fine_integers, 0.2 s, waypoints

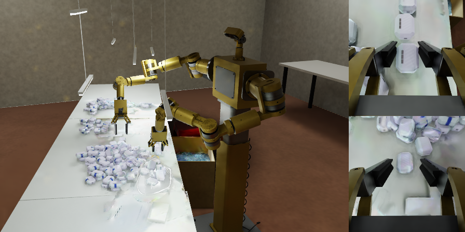R 616 -262 51, 14 63 -76, 98 -22 0, 55. L 450 -13 21, -12 -57 -82, -98 20 0, 42. Camera 939 1613 851, -32 -88 -34, -94 34 0
61557,-26204,5068,-20341,-16304,-7476,5539,44968,-1342,2083,16548,-20235,5236,4178

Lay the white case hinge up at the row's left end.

61549,-26184,5065,-20342,-16303,-7476,5679,44956,-1342,1879,16556,-20251,5268,0
